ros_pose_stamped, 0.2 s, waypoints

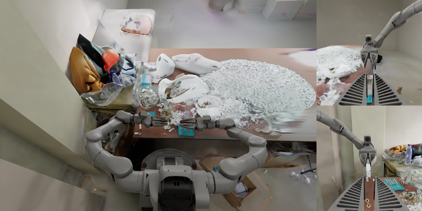R 465 -84 190, 7 99 -11, 100 -7 -1, 23. L 466 36 205, -4 -98 -17, -100 5 -2, 15. Camera -131 50 1296, 57 3 -82, 2 -100 -3
right_pose: {position: {x: 0.4651, y: -0.0840, z: 0.1903}, orientation: {x: -0.546, y: -0.505, z: -0.486, w: 0.459}}
right_gripper: {position: 0.0233}
left_pose: {position: {x: 0.4665, y: 0.0358, z: 0.2049}, orientation: {x: 0.522, y: -0.558, z: 0.451, w: 0.460}}
left_gripper: {position: 0.0145}

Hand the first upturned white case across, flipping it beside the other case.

right_pose: {position: {x: 0.4664, y: -0.1149, z: 0.1897}, orientation: {x: -0.574, y: -0.502, z: -0.480, w: 0.434}}
right_gripper: {position: 0.0251}
left_pose: {position: {x: 0.4719, y: 0.0495, z: 0.2057}, orientation: {x: 0.541, y: -0.589, z: 0.427, w: 0.422}}
left_gripper: {position: 0.0130}
